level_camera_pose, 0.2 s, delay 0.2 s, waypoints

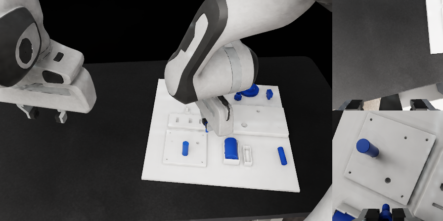R 105 632 577, 3 99 -14, -31 14 94, 11. L -226 453 436, 0 100 0, 98 0 -18, 43. Camera 710, 0 71 70, 100 0 0
R526658394503599486469514594011 L443613359500600500598500482043

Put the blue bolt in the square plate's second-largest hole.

R521662389506599484466517592000
